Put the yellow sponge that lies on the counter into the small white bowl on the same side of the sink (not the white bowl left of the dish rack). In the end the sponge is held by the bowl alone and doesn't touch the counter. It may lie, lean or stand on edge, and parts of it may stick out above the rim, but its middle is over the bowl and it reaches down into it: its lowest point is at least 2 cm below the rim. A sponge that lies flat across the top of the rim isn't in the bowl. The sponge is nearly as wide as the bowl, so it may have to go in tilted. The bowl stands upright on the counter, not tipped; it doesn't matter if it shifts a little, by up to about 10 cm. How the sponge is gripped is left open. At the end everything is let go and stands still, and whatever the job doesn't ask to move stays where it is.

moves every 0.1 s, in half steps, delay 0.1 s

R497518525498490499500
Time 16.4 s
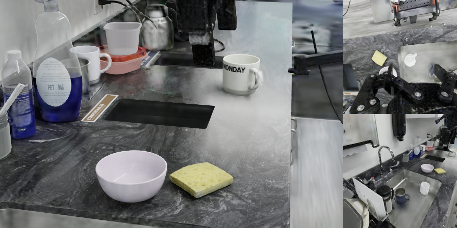C522 R512540388512598516467519408089e621459355

R493536548496480499500
R486566589492464497500
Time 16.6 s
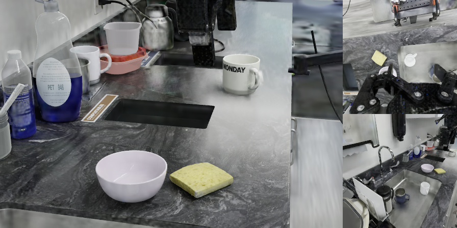C522 R511541389511598515469518406089e620459356

R486590619493452495500
R486608636491444495500
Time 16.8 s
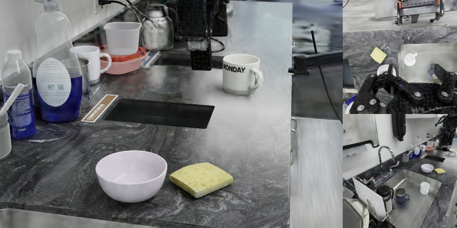C522 R510546396510598514479516403089e618458358

R485614637491442495500
R486618636491440495500
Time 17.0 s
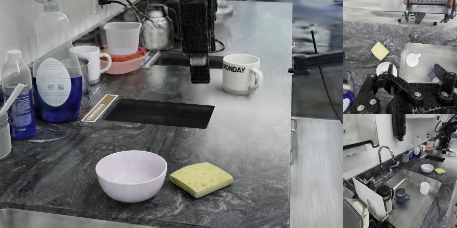C522 R509552404510599513490514401089e614458360

R486618631491440495500
R486624625491438495500
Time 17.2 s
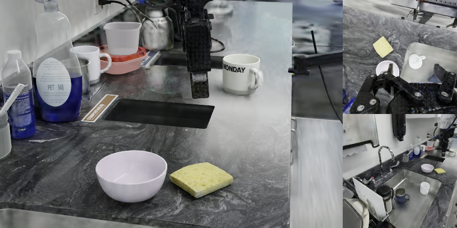C522 R508563416509599511508510401089e606457365

R487626621493438495500
R488634613493438495500
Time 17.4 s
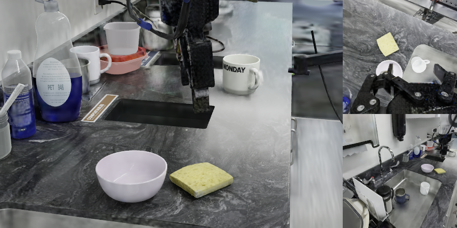C522 R507572425508599510523508403089e599458368

R486638606491438495500
R488632585491444495500
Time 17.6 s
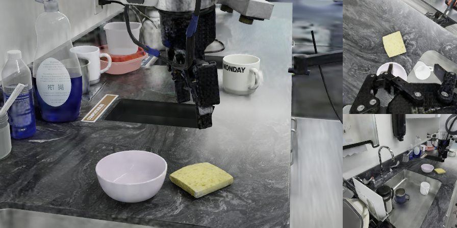C522 R507582432508599509538506408089e591459372

R487624570491450495500
R489598547492462497500
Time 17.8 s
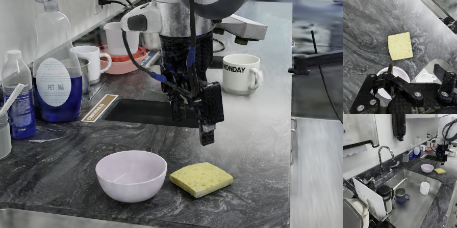C522 R507592437508599508550503414089e583461375

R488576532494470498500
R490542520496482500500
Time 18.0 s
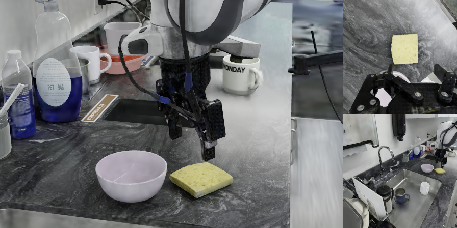C522 R507599440509599507557500418089e578463378

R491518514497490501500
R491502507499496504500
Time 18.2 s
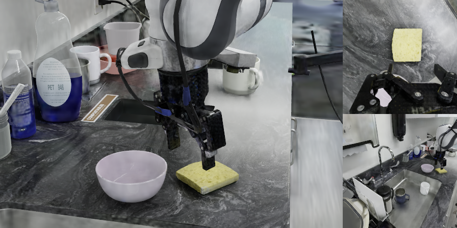C522 R507602441510599507560499420089e575464379

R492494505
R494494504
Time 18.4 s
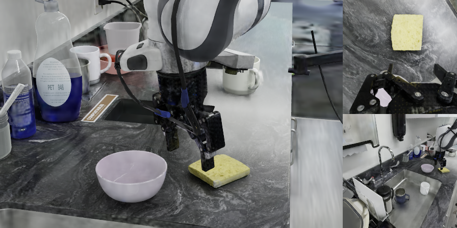C522 R507602441510599507560500420089e574464379

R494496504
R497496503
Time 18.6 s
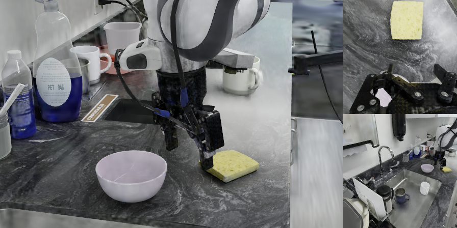C522 R506602441509599507560500420089e575464379

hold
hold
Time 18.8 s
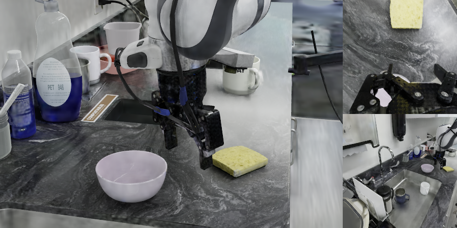C522 R506601442509599507560500420089e575464379

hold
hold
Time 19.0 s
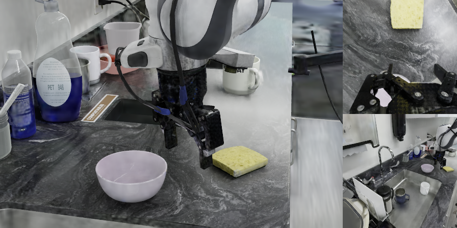C522 R506601442508599506561500420089e575464380

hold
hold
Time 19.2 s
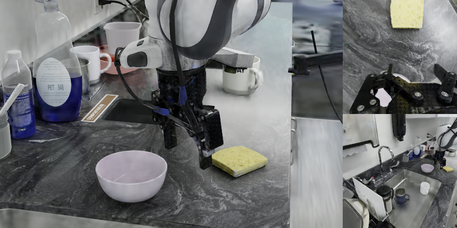C522 R506601441508599506561500421089e575464380

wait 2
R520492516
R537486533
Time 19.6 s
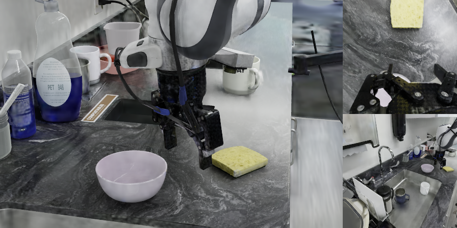C522 R506601442508599506561500420089e575464380

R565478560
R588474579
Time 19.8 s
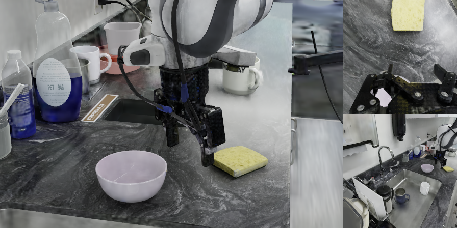C522 R508600445508600506560501420089e576464380

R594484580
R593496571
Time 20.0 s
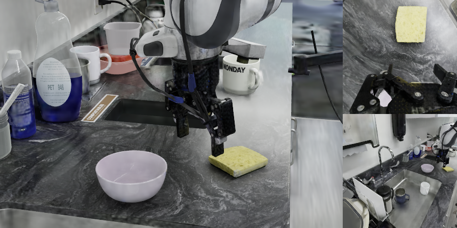C522 R515599453507600507560501420089e578464382

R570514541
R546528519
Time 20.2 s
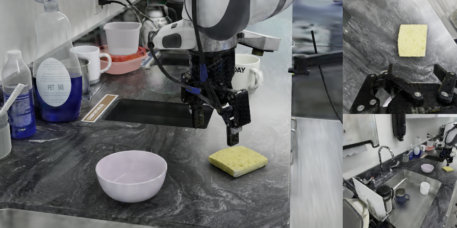C522 R521598458508600506560501420089e579464383

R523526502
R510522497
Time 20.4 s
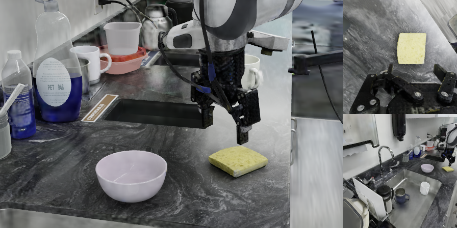C522 R523600459508600506560500420089e580464383

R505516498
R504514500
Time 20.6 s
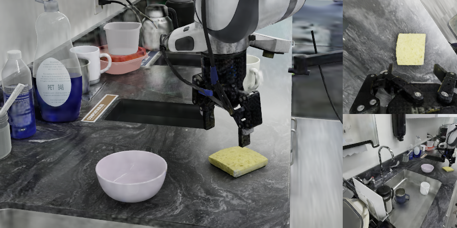C522 R523600459508600506560500420089e580464383

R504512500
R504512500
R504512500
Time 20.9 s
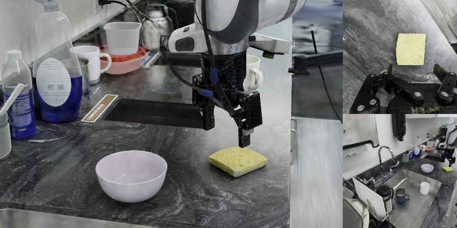C522 R524601459508600506560500420089e579464384

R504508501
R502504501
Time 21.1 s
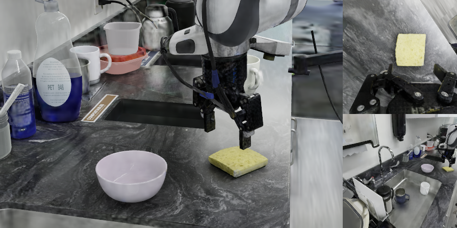C522 R524602459508599506560500420089e579464384

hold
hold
